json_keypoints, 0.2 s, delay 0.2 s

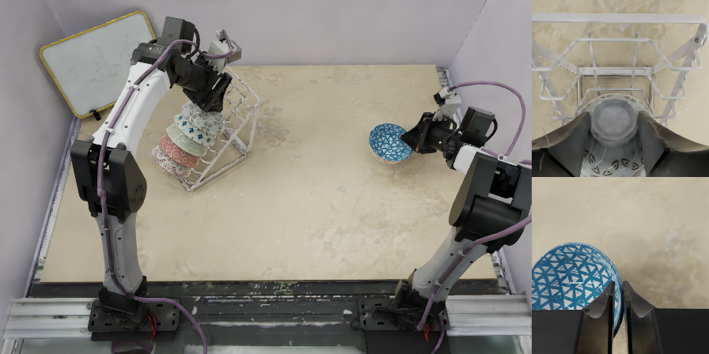R 446 -371 88, 78 41 -47, 29 -91 -30, 7. L 475 135 198, 39 -50 -78, -78 -62 1, 49. Camera -165 15 963, 48 -1 -87, 0 -100 1
{"right": {"points": [352.1, -419.5, 144.0, 442.1, -358.3, 91.7, 450.0, -382.9, 83.5]}, "left": {"points": [428.8, 194.4, 291.1, 448.4, 113.5, 198.2, 502.2, 156.2, 197.8]}}

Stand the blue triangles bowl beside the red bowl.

{"right": {"points": [327.9, -398.9, 164.5, 418.1, -336.2, 115.2, 426.8, -354.0, 112.6]}, "left": {"points": [428.9, 194.0, 293.1, 443.6, 109.2, 200.2, 507.3, 159.7, 199.7]}}
